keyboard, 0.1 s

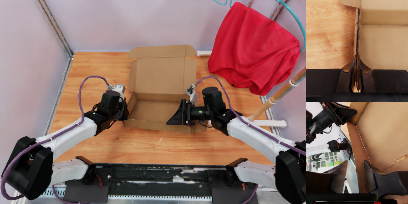R 67 707 315, -88 43 20, 47 85 23, 42. L -142 782 404, 27 69 67, 96 -21 -17, 8. Camera 855, -2 86 51, 100 2 0

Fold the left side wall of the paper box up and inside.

R> x1 L> x8
